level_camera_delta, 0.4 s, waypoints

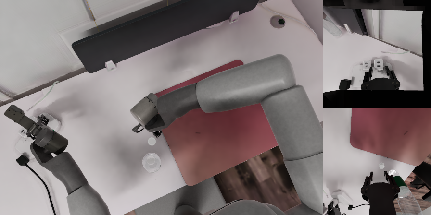R -38 935 201, 0 100 0, 70 0 -72, 43. L -481 974 227, -58 71 39, 56 0 83, 49. Camera 1038, 0 96 29, 100 0 0

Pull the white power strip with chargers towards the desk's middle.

R500500500500500500501 L489516509500500500496
